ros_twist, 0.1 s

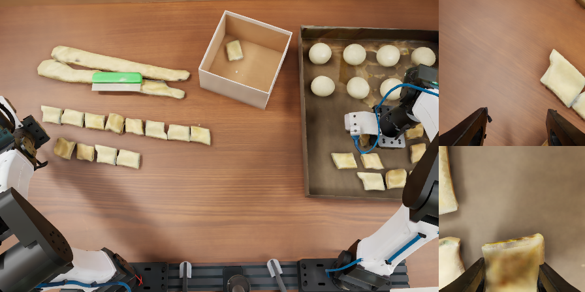R 324 -354 26, 1 12 -99, 100 -4 0, 37. L 336 491 81, 50 36 -78, 58 -81 0, 45. Camera 38 27 919, 29 0 -96, -2 -100 -1

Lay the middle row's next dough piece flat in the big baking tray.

right_twist: {linear: {x: 0.000, y: 0.000, z: 0.000}, angular: {x: 0.01, y: -0.02, z: 0.00}}
right_gripper: {position: 0.036}
left_twist: {linear: {x: 0.000, y: 0.000, z: 0.000}, angular: {x: 0.00, y: 0.00, z: 0.00}}
left_gripper: {position: 0.045}
